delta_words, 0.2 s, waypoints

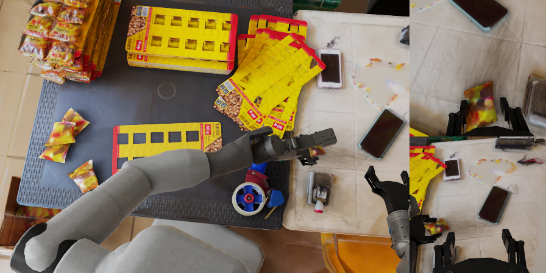R 447 925 162, 15 58 80, 99 -2 -17, 72. L 326 1132 269, 68 72 17, 23 1 -97, 51. Camera 1142, 0 96 26, 100 0 0

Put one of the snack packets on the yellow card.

L left 1 up 56 tipright 1 open 21
